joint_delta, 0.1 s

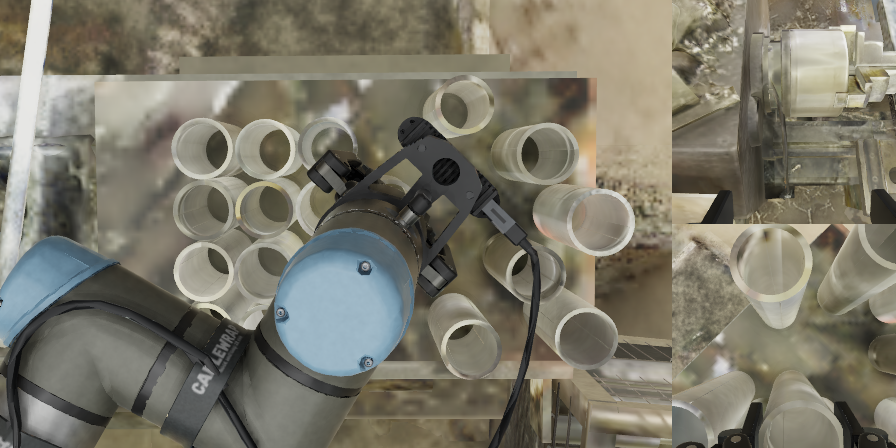R joints -120 -137 -55 -67 88 15, 661 -824 153, 15 -15 -98, -71 -71 0, 50. L joints -45 -54 -109 -86 72 41, 375 343 441, 48 -1 -88, -1 -100 0, 88. Camera 699 -793 1008, -7 2 -100, -1 -100 -2

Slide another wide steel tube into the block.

R500496508489502500515 L500500500500500500501
